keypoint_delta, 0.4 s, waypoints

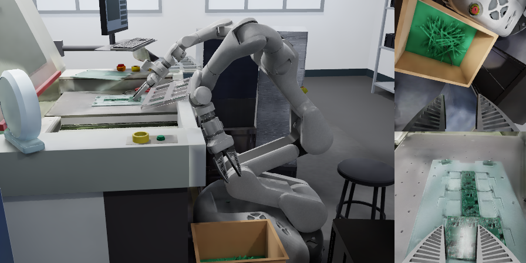R -341 574 2131, -69 72 -5, -10 -3 99, 49. L 139 695 1396, 39 89 -24, 83 -23 50, 50. Camera 599, 0 34 94, 100 0 0

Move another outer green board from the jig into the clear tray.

R501501495498501520501500489 L500500500504499502496501498
